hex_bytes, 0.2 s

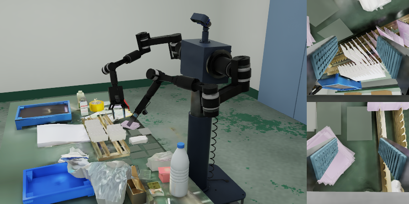R -224 786 1860, 16 87 -47, -95 0 -32, 61. L -139 755 1707, -53 84 9, -19 -2 -98, 57. Camera 866, 0 34 94, 100 0 0

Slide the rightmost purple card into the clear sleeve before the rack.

7FF7F48348008008003EC8017899337FE7F77BA4AA
